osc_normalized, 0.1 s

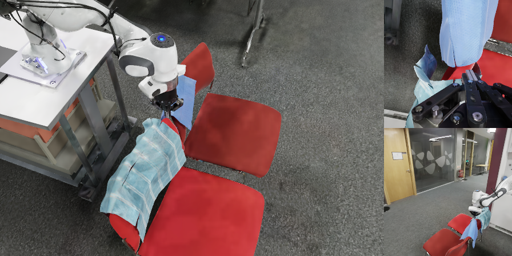R 595 -114 796, 0 0 -100, 96 26 0, 0. Camera 938 -782 1705, -21 56 -80, 94 35 0

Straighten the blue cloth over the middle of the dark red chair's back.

[-0.001, -0.002, -0.015, 0.000, 0.000, 0.000, 0.99]
